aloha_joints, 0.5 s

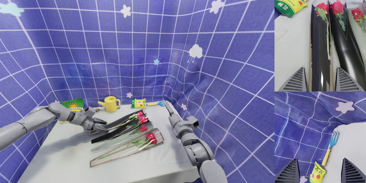R joints -76 4 0 -129 69 -15 -24, 582 -196 141, 97 4 -24, -21 -37 -91, 96. L joints 26 65 35 -83 -30 14 -58, 552 255 18, 30 -64 -71, -90 -43 0, 70. Base. Camera 43 26 619, 86 0 -51, 0 -100 0
[0.455, 1.129, 0.616, -1.443, -0.523, 0.242, -1.013, 0.59, -1.319, 0.069, 0.007, -2.257, 1.197, -0.256, -0.421, 0.80, 0.000, 0.000, 0.000]

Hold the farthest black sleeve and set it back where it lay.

[0.456, 1.127, 0.614, -1.436, -0.523, 0.236, -1.015, 0.24, -1.319, 0.069, 0.007, -2.257, 1.197, -0.256, -0.421, 0.80, 0.000, 0.000, 0.000]
